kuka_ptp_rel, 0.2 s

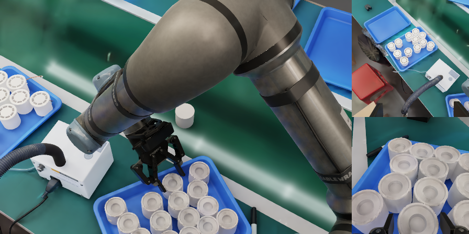R joints -57 -140 -98 -78 97 -174, 400 -86 58, -65 -29 -70, -41 91 1, 63. L joints -43 -53 -110 -85 71 43, 371 301 627, 47 3 -88, 1 -100 -3, 87. Camera -74 65 1057, 54 -18 -82, -32 -95 0

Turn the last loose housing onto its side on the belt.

R: PTP_REL {A1 -0.39, A2 4.26, A3 -1.69, A4 -0.22, A5 -0.49, A6 -0.12}
R: GRIP(87.3)
